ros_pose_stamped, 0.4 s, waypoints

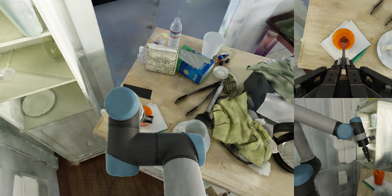R 422 -118 189, 23 -23 -94, -71 -71 0, 8. Camera 144 4 822, 45 -26 -85, -50 -87 0
pose: {position: {x: 0.4220, y: -0.1178, z: 0.1886}, orientation: {x: 0.911, y: -0.377, z: 0.155, w: 0.062}}
gripper: {position: 0.0079}

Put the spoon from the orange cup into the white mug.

pose: {position: {x: 0.3698, y: -0.1656, z: 0.2633}, orientation: {x: 0.915, y: -0.388, z: 0.106, w: 0.044}}
gripper: {position: 0.0001}
